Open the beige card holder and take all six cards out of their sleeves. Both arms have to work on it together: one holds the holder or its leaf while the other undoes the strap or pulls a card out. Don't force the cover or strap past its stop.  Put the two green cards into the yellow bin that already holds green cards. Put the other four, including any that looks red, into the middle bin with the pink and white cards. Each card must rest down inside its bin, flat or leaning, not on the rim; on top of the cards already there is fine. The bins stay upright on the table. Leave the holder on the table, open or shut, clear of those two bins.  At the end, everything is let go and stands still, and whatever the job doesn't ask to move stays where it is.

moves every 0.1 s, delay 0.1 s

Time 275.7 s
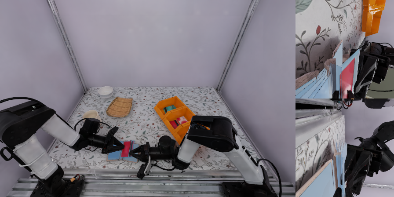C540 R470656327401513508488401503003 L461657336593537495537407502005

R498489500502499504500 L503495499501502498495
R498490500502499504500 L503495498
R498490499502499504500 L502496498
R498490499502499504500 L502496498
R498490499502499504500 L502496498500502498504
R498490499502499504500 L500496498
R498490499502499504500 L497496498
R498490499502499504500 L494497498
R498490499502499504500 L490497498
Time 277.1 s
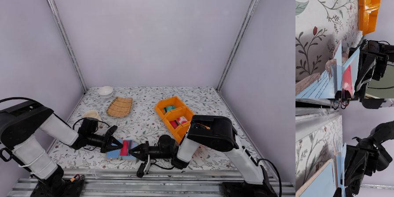C540 R469654328401511507489401502003 L460655336594534494534406499002

R502496500 L493502498499500501516
R502495500 L493502499499500501513
R502493502501502503500 L493504501499499503500
R502493502501502503500 L494504501499498503500
R502493501501501503500 L496504502499498503500
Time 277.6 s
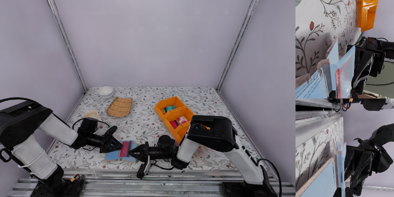C540 R469655327401512506488401502003 L459655335594533491533406499016

R502493501501501503500 L501504501499498502500
R502492501501501503500 L507504502
R501492500501501503500 L509504502
R501492500501501504500 L511505502
R499492500501500504500 L508504502
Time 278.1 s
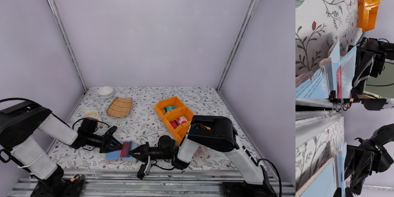C540 R470656327401513507487401502003 L460655335593535492535406499016

R498490501502500504500 L506502502
R497489501502499505500 L505501501500499500494
R497489500502499505500 L505501500500499500494
R497489500502499505500 L504500500500499500491
R497490499502499504500 L505499499500500499493
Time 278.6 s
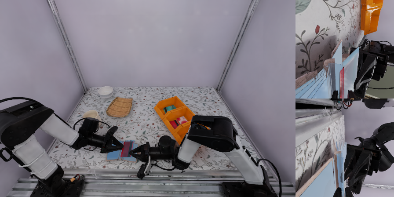C540 R470656327401513508487401502003 L460656336593536494536407500008

R497490499502499504500 L504498499500501499495
R497491499501499504500 L504497499
R498492500501499504500 L503497498
R498491500501499504500 L503498498
R498491500501499504500 L499498498
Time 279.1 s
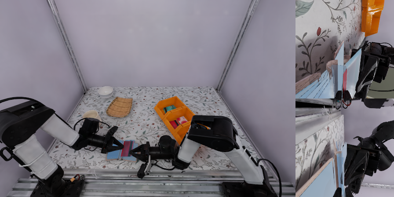C540 R470655328401512508488401502003 L461657336593537495537407500002

R497491499501499504500 L496498498
R497491500501499504500 L490498498
R498491500502499504500 L485497498
R498492500502500504500 L480495499
R499494500502500503500 L477496499
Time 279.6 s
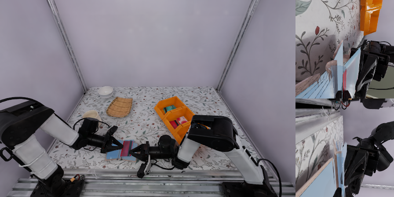C540 R469654327401511507489401502003 L459655336594535493535406499002

R502497500 L474497498
R504500500 L471497498
R505501500 L469497499499498502500
R506503500 L469496501499497503500
R506505501 L471494500499497503500
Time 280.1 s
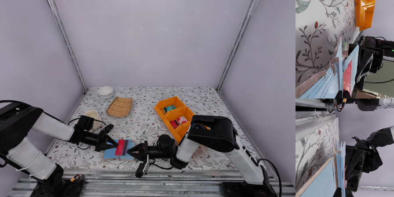C540 R467652327400507505493400501004 L452652336594532491532405498001

R506506501 L473491500499498504500
R506507501 L479484500500498503500
R506508501 L484477500500499503500
R504507500 L490480499
R502509501499501497500 L494484500
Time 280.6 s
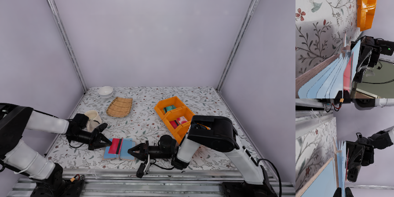C540 R468650326400504506496400499003 L446648336593536491536407502001

R502512501498501495500 L495489501
R501514501497501494500 L495491502503499499500
R501513501497501495500 L496491505504499499500
R500512501497501495500 L496490506505498498500
R500512501498501495500 L498490507506499498500
